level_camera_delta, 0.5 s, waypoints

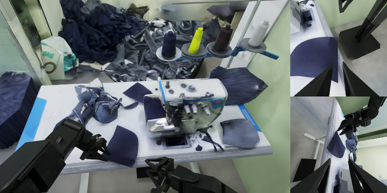R 44 647 229, -80 37 48, -11 -86 50, 46. L -127 693 282, 71 68 -19, -27 0 -96, 25. Camera 739, 4 74 67, 100 -5 0

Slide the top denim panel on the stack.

R479507500503491493498 L499506503499500501499
